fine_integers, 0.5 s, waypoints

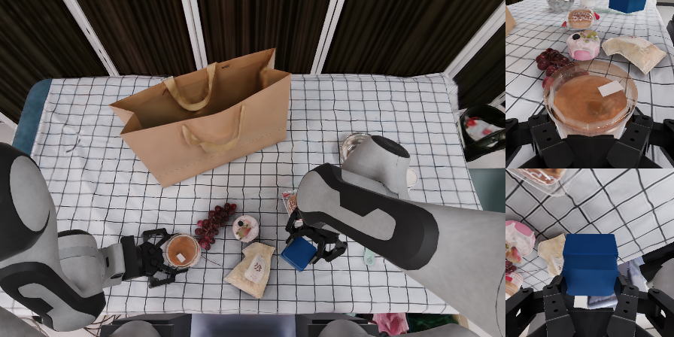R 225 -146 123, -40 34 -85, -62 -79 -3, 53. L 232 151 28, 24 -83 -50, -96 -27 -1, 72. Camera 131 -28 860, 37 -1 -93, -1 -100 0
22458,-14628,12326,-26870,9132,7552,5285,23208,15131,2818,18276,-13926,10614,7199

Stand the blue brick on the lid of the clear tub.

23140,4859,16355,-28690,5420,8232,1280,23189,15228,2859,18214,-13880,10631,3189
